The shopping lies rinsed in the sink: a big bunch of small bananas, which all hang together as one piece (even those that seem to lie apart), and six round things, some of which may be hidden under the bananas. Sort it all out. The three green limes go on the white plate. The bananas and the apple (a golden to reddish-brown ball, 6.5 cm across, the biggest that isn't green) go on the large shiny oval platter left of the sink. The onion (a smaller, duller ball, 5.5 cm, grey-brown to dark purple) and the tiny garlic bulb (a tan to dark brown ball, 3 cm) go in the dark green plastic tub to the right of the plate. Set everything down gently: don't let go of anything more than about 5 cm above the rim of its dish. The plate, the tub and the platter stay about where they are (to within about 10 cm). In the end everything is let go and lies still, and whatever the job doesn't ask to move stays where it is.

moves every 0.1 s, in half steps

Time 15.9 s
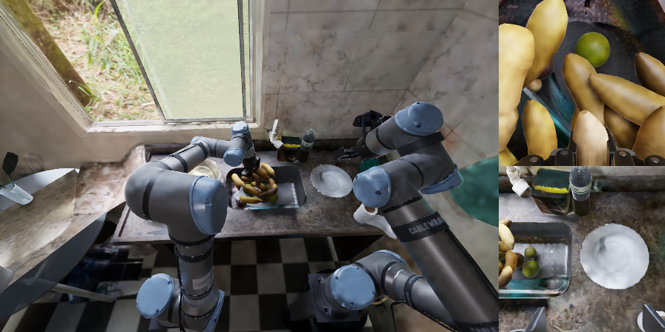C550 R584640370497590543600501505087 L498715405519598491560496580026

L352502523503538508490
L334502522503542508490
L318502517501546508490
L307500510499550510490
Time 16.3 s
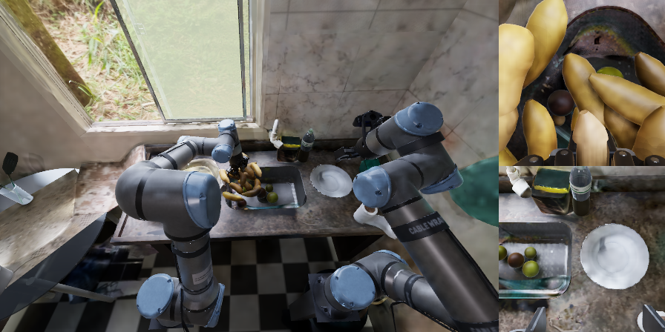C550 R584640370497590543600501505087 L479715408514598490573497569026

L297500503497552508490
L290498493495556508490
L287498485494556506490
L287496475492558505490
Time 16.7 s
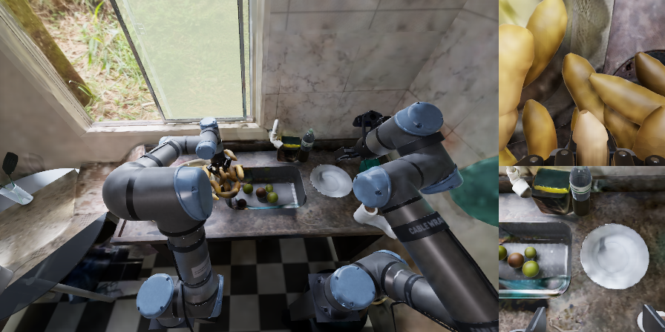C550 R584640370497590543600501505087 L454715408508599486586500550026

L290496465492558503490
L295494455490558501490
L303494448488558499490
L312492442486556499490
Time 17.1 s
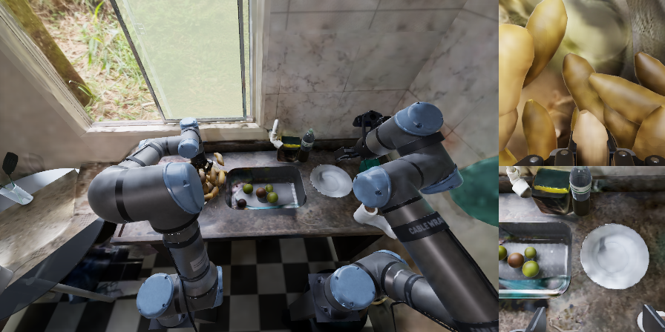C550 R584640370497590543600501505087 L429714404503598481596502528026

L324492437484552497490
L338492434484550495490
L354492433484546495490
L370492436486542493490
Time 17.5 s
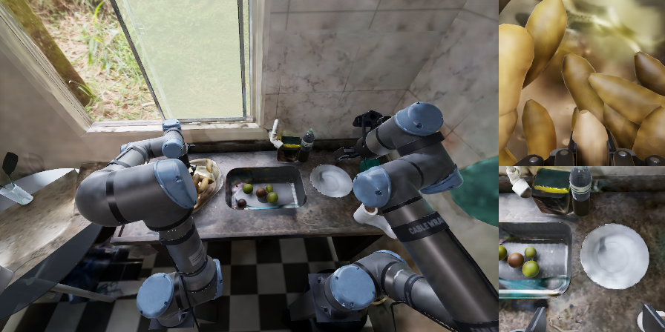C550 R584640370497590543600501505087 L409713397500597475600502507026

L388492440488536493490
L408494447488530493490
L427494455490524493490
L448496466492518495490
